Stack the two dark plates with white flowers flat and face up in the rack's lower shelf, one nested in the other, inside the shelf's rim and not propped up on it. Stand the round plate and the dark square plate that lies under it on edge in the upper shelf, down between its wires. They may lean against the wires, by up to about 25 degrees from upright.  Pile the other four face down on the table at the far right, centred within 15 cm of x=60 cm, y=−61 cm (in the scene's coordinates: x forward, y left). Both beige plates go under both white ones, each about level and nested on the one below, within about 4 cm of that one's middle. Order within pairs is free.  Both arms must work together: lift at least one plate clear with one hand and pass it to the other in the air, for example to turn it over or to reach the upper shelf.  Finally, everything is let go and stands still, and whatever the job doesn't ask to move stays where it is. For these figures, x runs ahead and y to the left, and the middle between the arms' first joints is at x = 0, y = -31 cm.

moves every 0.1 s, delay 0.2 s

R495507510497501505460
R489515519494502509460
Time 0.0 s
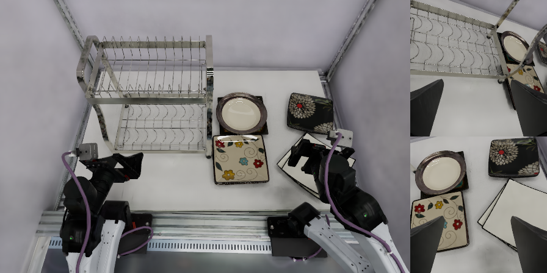C561 R579675337509532594598513486084 L440677334523513596589457484091

R473520538492498521464
R453521554492491532490
R451524565492490538494
R457524568493491540500
R464525568493492539500
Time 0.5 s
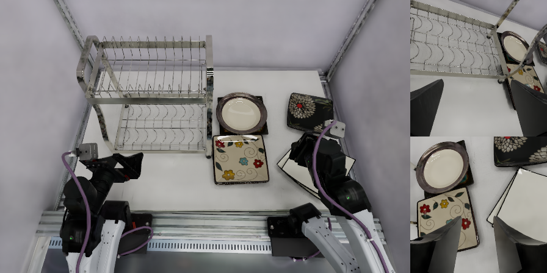C561 R574685348505547588593529480043 L440677334523513596589457484091

R470525568493493539500
R474526566493493539500
R477526565494494539500
R480524561495494538500
R481519560496495537500
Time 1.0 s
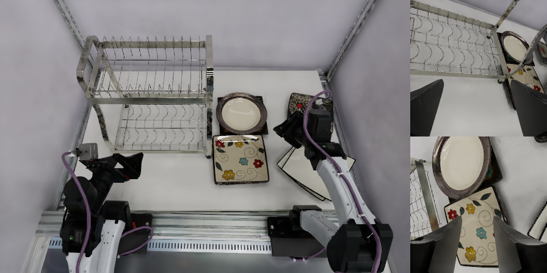C561 R567705371480564574574560469043 L440677334523513596589457484091

R488516552497497532500
R495520543496499526500
R497509527499499517500
R497496517503499511500
R496484512506498506500
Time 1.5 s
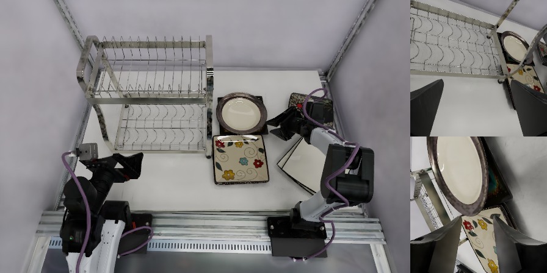C561 R565723386457565562549575455043 L440677334523513596589457484091

R497481511507499504500
R498484510506499503500
R499487508505499502500
R500488507505499502500
R500492505503500501500
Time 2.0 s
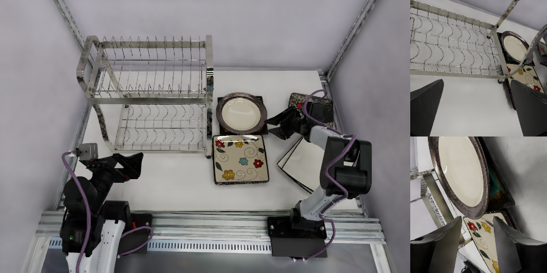C561 R564721388454562564547578458043 L440677334523513596589457484091

R500496502
R500498500
hold
hold
R500508502
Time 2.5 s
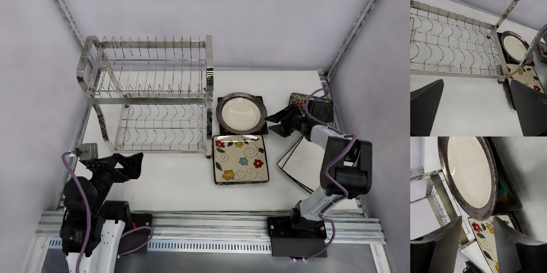C561 R564719389453560565546580460043 L440677334523513596589457484091

R500517503501501499500
R500527505
R500538503500501499500
R496540502497501499500
R493533503497501499500
R489524506
R487521507
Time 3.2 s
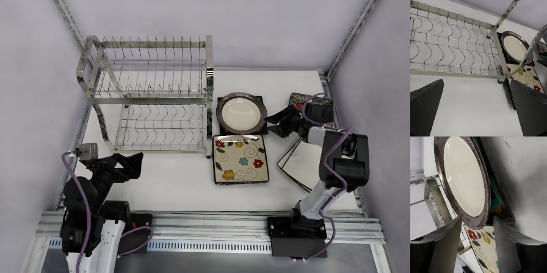C561 R564726392453557567545581462043 L440677334523513596589457484091

R484522511498502498500
R482522515498503498500
R480520520498503498500
R480518522499503498500
R488515516499503498500
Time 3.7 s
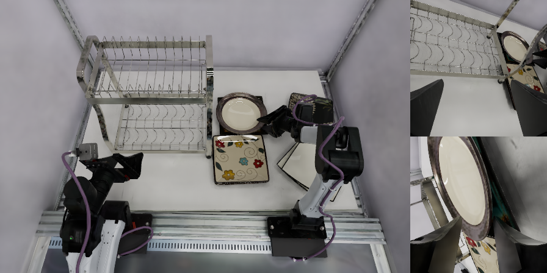C561 R557730396452557566546581463043 L440677334523513596589457484091

R494511511499503498500
R498507506500502498500
R499506505
R499506504
R499506504
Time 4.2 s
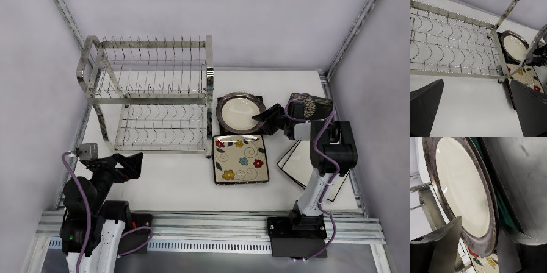C561 R554733399454559566546580461043 L440677334523513596589457484091

R499506503
R499505502
R500503500
R500503499
R501502498
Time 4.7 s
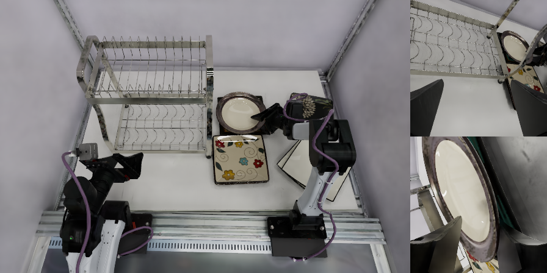C561 R554733401455558567546580462043 L440677334523513596589457484091

R500502498
R500502498
R500502498
R500502498
R500502498
R500502498
R500502498
R500502498499500500460 L507493507498503497465
R500502498499500500460 L514485515496505495465
R499500499500500501471 L519471528495499489475
R499497500501500501495 L519453538498491485500
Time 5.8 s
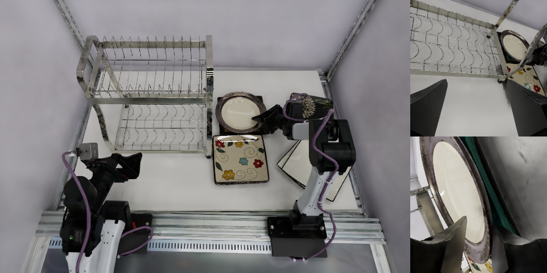C561 R554735400456560567547579460006 L444679335530519594587455481057

R499497500501499501495 L524441539501483483500
R499497500501500501495 L522438542501476482500
R499486496498499501495 L535441533502479483500
R498476493496499501495 L545446525501483484500
R502457492498501504495 L548451520502483485500
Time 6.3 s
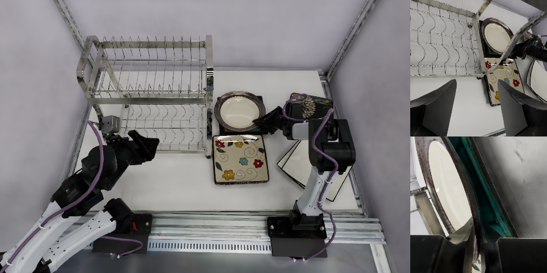C561 R554735400456561566547578459006 L464667345533526591584447485056

R505439494501502506495 L549454517502484485500
R514420494508505510495 L550456515502483485500
R520406494514508514495 L551457513502483486500
R519396489519510519495 L552458511503483486500
R511394482521510522495 L552463510504484488500
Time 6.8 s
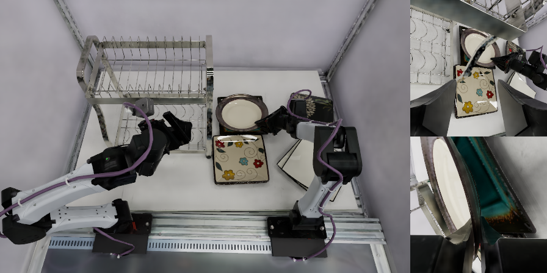C561 R559721394459561567540579453006 L491656350525526593580440495056

R499397475521507523495 L549467509504484489500
R492399472521505524495 L548467509504483490500
R491398471523504524495 L548471510504484491500
R493398471523505523495 L547476510505484492500
R497400471524506522495 L539484513504486493500
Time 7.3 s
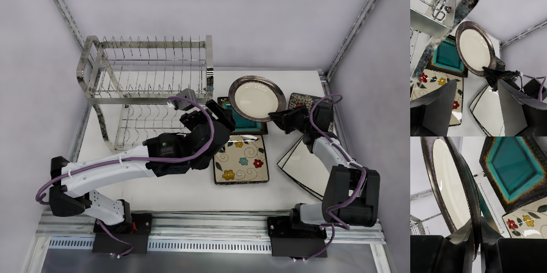C561 R562696384459543581518590461006 L516647352517522596574432502056

R498402471524506521495 L534487515504487494500
R498412472523504517495 L516489512503490496500
R498421474523502512495 L500490507502492497500
R499440483519501508495 L488491503502494499500
R500457491514501505495 L486488502502495499500
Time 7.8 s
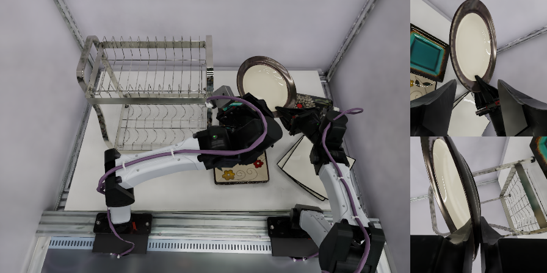C561 R560669372460517590496598480006 L533646356509519598569428508056

R501468497511501503495 L487489502502496499500
R502472500511501502495 L488489502502496499500
R502472500511501501495 L489489501502496499500
R502471500512501501495 L491490500501497499500
R502471500512501500495 L494492500
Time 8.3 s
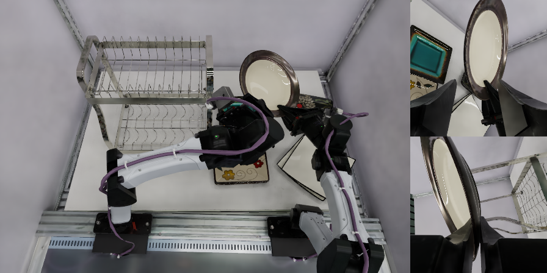C561 R560667370460515590492598480006 L531644356506518598568428509056

R502471500512500500495 L496497500
R502474499511500499495
R501477499510500499495 L501502500
R499482499507500499495 L501502500
R498487499505499499495
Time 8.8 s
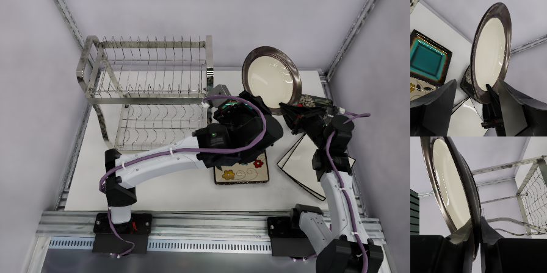C561 R561663371461509592491599486006 L530642356504517598568427510056

R499493500
R500496501
hold
hold
R500503502
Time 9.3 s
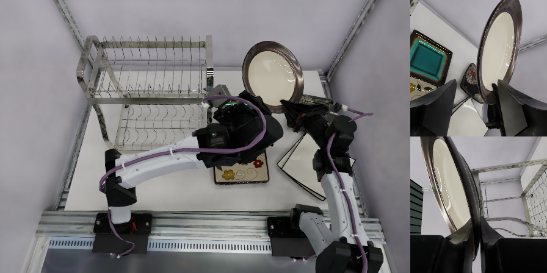C561 R561659370460504591492599492006 L530642356504517598568427510056

R501505502
R501505502
R502505502
R501504501
R500503501
R500503500
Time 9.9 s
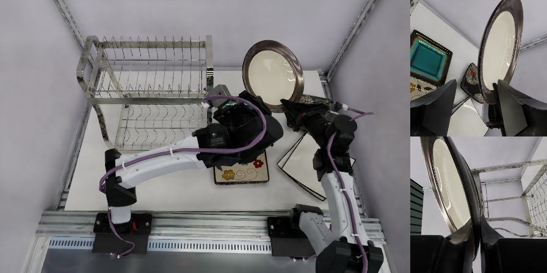C561 R561659370460504591492599492006 L530642356504517598568427510056

R500503500
R501503500 L507503509503499501500
R500503500 L512504519506498503500
R500503500 L516509529505498503500
R500503500 L516509537504497502500
R500502500 L517511539503498501500
R500502500 L521519538
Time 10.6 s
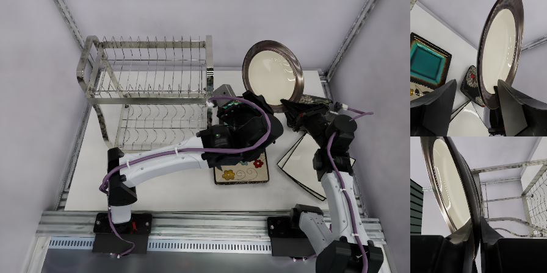C561 R561660370460505591492599491006 L532644362502514599568427508056

L519516525
L514511514
L511507506
L508506503
L507507503
